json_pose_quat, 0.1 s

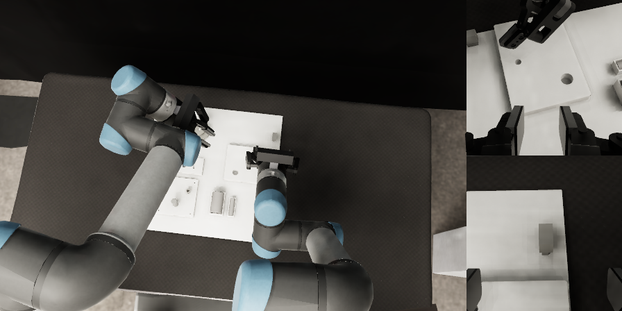R 628 -82 55, 70 1 -71, 0 -100 0, 85. L 618 103 143, -16 -62 -76, -97 25 -1, 26. Camera 246 -26 1381, 26 4 -97, 13 -99 0
{"right": {"position": [0.628, -0.082, 0.055], "rotation": [0.003, -0.925, -0.001, -0.380], "gripper": 0.085}, "left": {"position": [0.618, 0.103, 0.143], "rotation": [0.270, 0.573, -0.744, 0.212], "gripper": 0.026}}

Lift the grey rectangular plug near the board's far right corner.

{"right": {"position": [0.636, -0.082, 0.048], "rotation": [0.003, -0.925, -0.001, -0.381]}, "left": {"position": [0.617, 0.103, 0.143], "rotation": [0.271, 0.573, -0.744, 0.212]}}
